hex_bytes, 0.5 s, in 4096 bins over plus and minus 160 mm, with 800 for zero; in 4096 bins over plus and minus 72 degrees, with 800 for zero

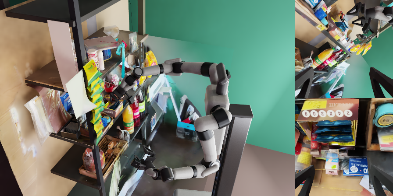R -213 1040 1528, -50 80 33, -46 8 -88, 81. L -41 1161 1151, -44 -16 89, 57 -81 13, 81. Base. Camera 1197, 0 56 83, 100 0 0

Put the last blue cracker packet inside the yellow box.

8D966269073D7EEB681638008008008008008001CD800800800
